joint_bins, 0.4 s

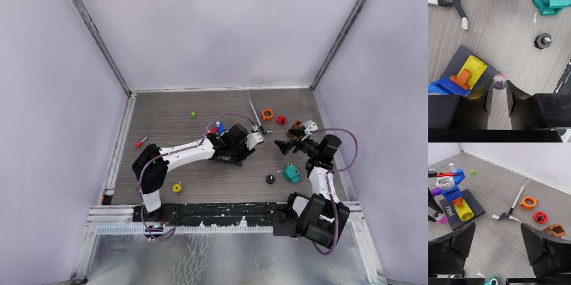R joints -26 58 23 20 -64 -14, 296 -280 177, 77 63 -11, 63 -77 1, 88. L joints -58 104 79 -23 6 8, 234 -100 118, 24 -62 -75, -93 -37 0, 26. Camera -164 11 956, 49 2 -87, -1 -100 -3

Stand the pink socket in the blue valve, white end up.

142 115 128 109 128 121 255 146 123 148 102 141 142 1
